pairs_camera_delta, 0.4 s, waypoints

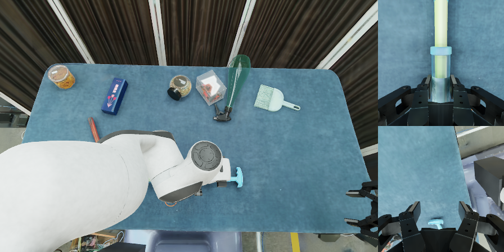R 429 215 548, -26 28 92, -33 87 -36, 60. L 27 193 761, -3 39 92, 1 92 -39, 26. Camera 813, 2 -37 -93

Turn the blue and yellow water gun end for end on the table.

R: position x=-2 y=+0 z=+1 rotation rx=+0.2 ry=-0.1 rz=+0.3 grip=+1 | L: position x=+11 y=-1 z=+9 rotation rx=+0.7 ry=+0.7 rz=-0.6 grip=-26
